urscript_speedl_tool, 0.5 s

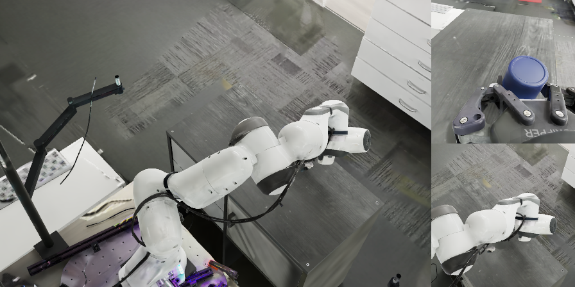R 264 1624 1164, -67 58 45, 56 1 83, 67. Camera 2017, 0 82 57, 100 0 0

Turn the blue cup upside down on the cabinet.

speedl(in_tool([-0.012, 0.000, 0.008, 0.01, 0.00, 0.01]), a=5)
rq_move(177)
